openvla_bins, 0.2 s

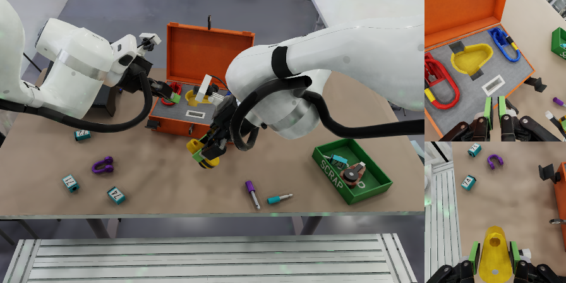R -28 20 778, -65 51 56, 18 -61 77, 42. L -105 -119 879, 71 30 63, 61 17 -77, 7. Camera 713, 2 -66 -75

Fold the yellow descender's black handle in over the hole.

129 115 125 122 111 150 3 133 136 116 136 155 122 14
